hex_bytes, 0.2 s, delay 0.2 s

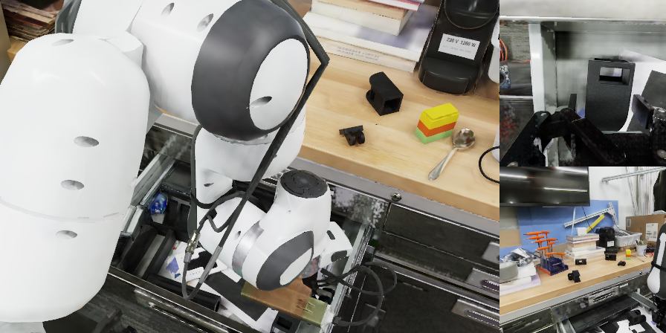R 81 880 454, 1 100 -8, -91 4 42, 65. Camera 1012, 0 73 69, 100 0 0

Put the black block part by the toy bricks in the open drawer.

7427E05B67DE7CE774392
